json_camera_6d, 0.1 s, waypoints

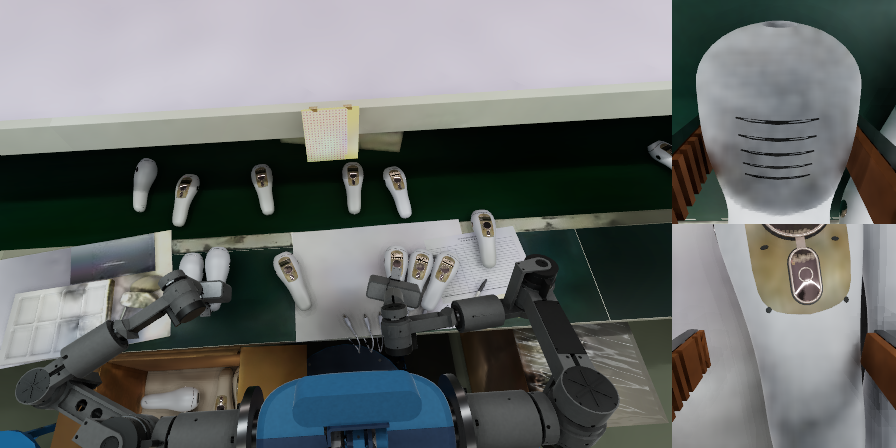R 167 171 1109, 14 -6 99, 97 20 -12, 63. L -354 216 1093, 0 32 95, -100 6 -2, 47. Camera 1124, -2 -46 -89
{"right": {"position": [0.167, 0.171, 1.109], "rotation": [0.191, -0.977, -0.090, 0.972, 0.201, -0.123], "gripper": 0.063}, "left": {"position": [-0.354, 0.216, 1.093], "rotation": [0.063, 0.945, -0.321, -0.998, 0.060, -0.019], "gripper": 0.047}}

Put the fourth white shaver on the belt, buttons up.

{"right": {"position": [0.169, 0.173, 1.118], "rotation": [0.188, -0.978, -0.089, 0.972, 0.198, -0.123], "gripper": 0.062}, "left": {"position": [-0.354, 0.220, 1.099], "rotation": [0.073, 0.946, -0.317, -0.997, 0.071, -0.019], "gripper": 0.001}}
